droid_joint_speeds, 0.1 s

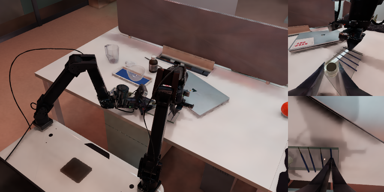R joints 15 126 100 -63 -1 9, 404 -190 22, 0 1 -100, 11 -99 -1, 3. L joints -42 131 55 65 1 1, 391 -74 36, 69 -69 -21, -71 -71 0, 35. Camera -508 -617 940, 65 43 -63, 56 -83 0

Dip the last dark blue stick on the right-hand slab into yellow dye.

[0.01, -0.03, 0.08, -0.10, -0.01, 0.01, 1.00, 0.00, 0.00, 0.00, 0.00, 0.00, 0.00, 0.70]
